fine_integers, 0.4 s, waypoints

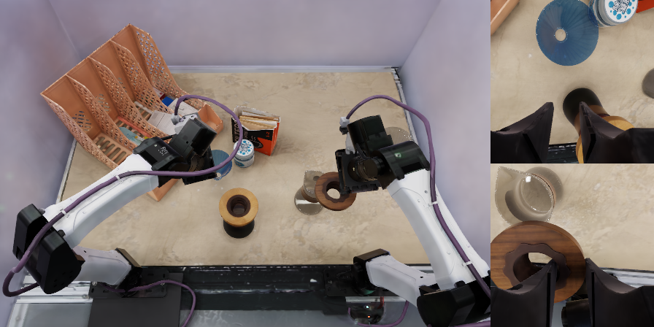R 194 -252 196, 39 3 -92, 11 -99 2, 31. L 246 103 169, 51 -15 -85, 13 -96 25, 31. Camera -165 6 966, 48 0 -88, 0 -100 0
19354,-25224,19598,-30695,-1788,-6245,3102,24579,10275,16876,28183,2888,7552,3118

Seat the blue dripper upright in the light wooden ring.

20478,-17165,18687,-30708,-547,-6438,0,27887,12958,11836,26371,7278,8306,2984
